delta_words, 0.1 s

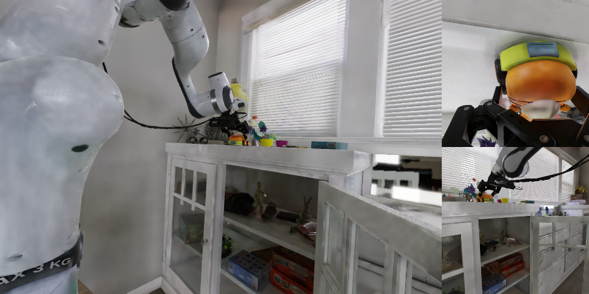R 88 -52 932, 38 72 58, -84 -1 55, 88. Camera 373, 0 0 100, 100 -6 0

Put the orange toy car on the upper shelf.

R right 2 away 2 tipaway 0
